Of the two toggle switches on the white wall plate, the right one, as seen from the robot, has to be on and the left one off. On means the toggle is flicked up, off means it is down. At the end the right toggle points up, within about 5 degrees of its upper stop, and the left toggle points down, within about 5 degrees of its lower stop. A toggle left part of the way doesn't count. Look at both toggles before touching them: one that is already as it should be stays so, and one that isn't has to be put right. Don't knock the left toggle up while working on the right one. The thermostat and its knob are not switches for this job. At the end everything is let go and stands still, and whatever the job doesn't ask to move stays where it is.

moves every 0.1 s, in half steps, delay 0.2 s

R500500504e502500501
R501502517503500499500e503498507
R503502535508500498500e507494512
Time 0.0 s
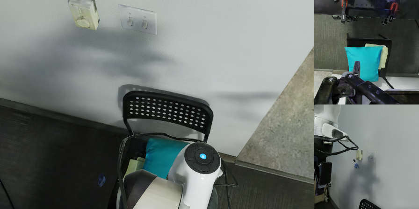C567 R508767294486598490402488518088e481700187

R503504554513498499500e510492518
R502504568516498498500e513490525
R502504582518498497500e515486531
R500504595521498497500e517486537
R499504604524498496500e516486541
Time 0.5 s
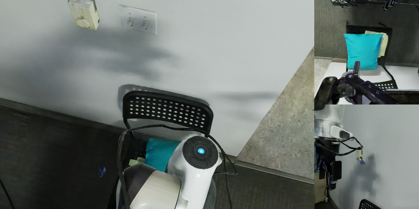C567 R509767307488599500402488515088e483698191

R498502610527500496500e517486544
R496500617529500495500e516486549
R493496622529500495500e516486553
R491494625531500496500e514488559
R489490628532500494500e512488562
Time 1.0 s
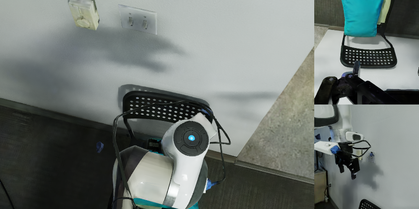C567 R508767335493597524401490512088e487694202

R486488624535500494500e508492562
R483486620534500496500e505494563
R481484614534500496500e502496563
R478480607533500493500e499498564
R476478601535500494500e496502562
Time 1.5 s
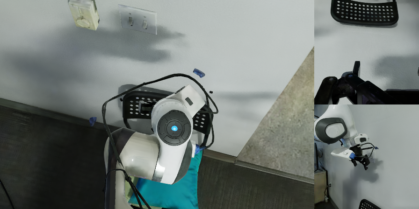C567 R505764368498585552401492509088e489692218

R473478590534500496500e495504559
R475478584532500494500e493506559
R471476574530500493500e490508556
R471476564529500495500e488508552
R471478553529500495500e487510546
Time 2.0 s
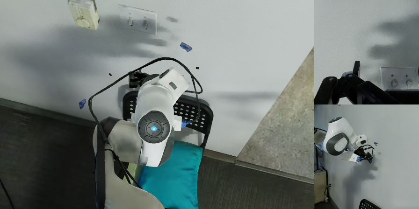C567 R498757392502565576400495506088e487693233

R474480545527500496500e486510543
R475482536524500496500e487510539
R477484528521500497500e488510533
R479484522518500497500e487508527
R482490517514500497500e488508523
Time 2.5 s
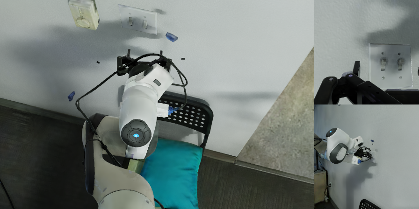C567 R491752404504545589400498506088e484695244

R487492513509500497500e489506517
R496494507e495504508
R499496502e498502503
hold
hold
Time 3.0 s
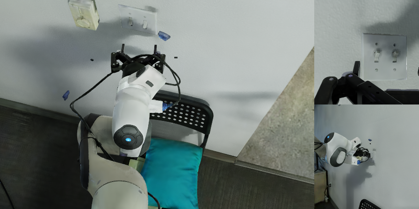C567 R487749407505536593400500505088e482696249

hold
hold
R501510513502500501460
R504518524502500501460
R507530540503500499460
R506534547504500500460
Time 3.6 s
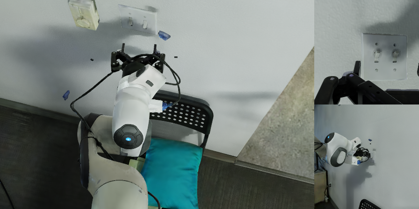C567 R487750408505536593400500505081e482697250

R502532549504498500460
R507530548503498499460
R509520541502500501460
R503514535502500501464
R500508526502498501474
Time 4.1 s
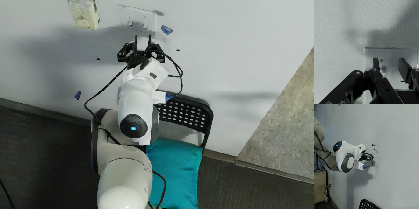C567 R490759419505535594400500505032e482703263

R503502521502500501484
R507492512500500500493
R498486506
R498480503
R500476500
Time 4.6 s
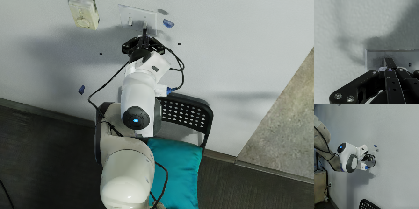C567 R490759425505534594400500505001e482706267

R500472500
R500468500
R499482497
R497492493
R495496482
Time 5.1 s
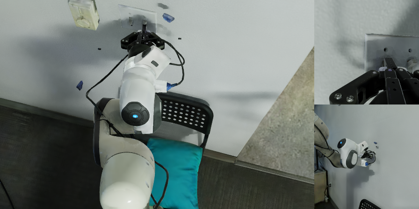C567 R490753425505534594400500505001e483704265

R492498471
R495494449502500501540
R500490438502500501540
R502492456500500500540
R498490466498500499540
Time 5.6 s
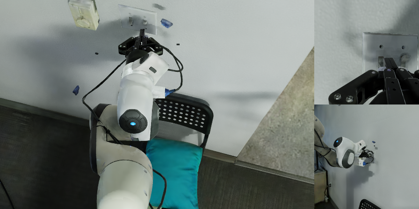C567 R489752418504534594400500505007e482701259

R495488471500500500540
R496486462500500500540
R500488467500500500540
R500480471500500500539
R496470466500500500529
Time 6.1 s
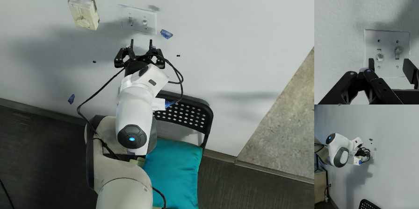C567 R489748408504534594400500505054e483697250

R497476475500500500520
R498496489497500501511
R502508504
R502502504
R499496502
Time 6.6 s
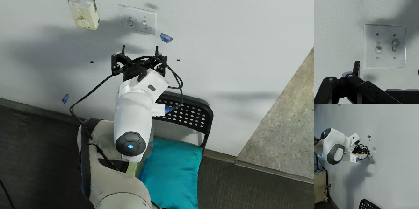C567 R488744403504535594400500505088e484695243

hold
hold
hold
hold
hold
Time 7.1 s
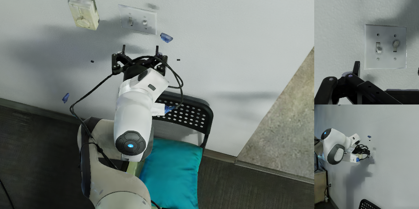C567 R488744403504534594400500505088e484695243

hold
hold
hold
hold
hold
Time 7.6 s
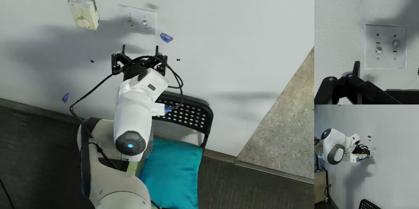C567 R488744403504534594400500505088e484695243

hold
hold
hold
hold
hold
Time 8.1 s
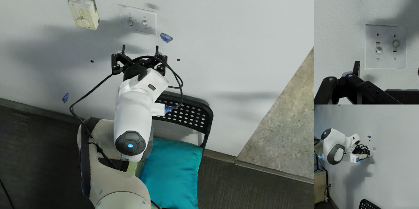C567 R488744403504534594400500505088e484695243

done
